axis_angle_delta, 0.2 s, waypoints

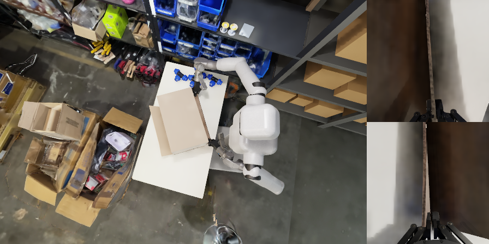R 341 -349 111, -1 67 -74, 85 39 34, 3. L 182 8 107, 51 -57 -65, -86 -39 -34, 3. Camera 369 239 1588, 3 -23 -97, -99 -14 0

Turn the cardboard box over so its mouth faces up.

right position: 0.0 0.0 0.0; rotation: 0.16 0.94 -0.28 0.1; gripper: 0.0
left rotation: -0.79 -0.21 -0.58 0.1; gripper: 0.0
